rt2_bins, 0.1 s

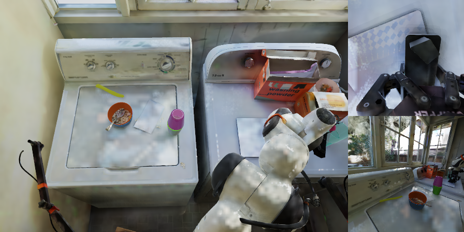R 581 -358 22, 1 0 -100, -99 13 -1, 61. Camera 95 59 1090, 44 10 -89, 24 -97 1

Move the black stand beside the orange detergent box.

0 133 137 138 128 128 118 193
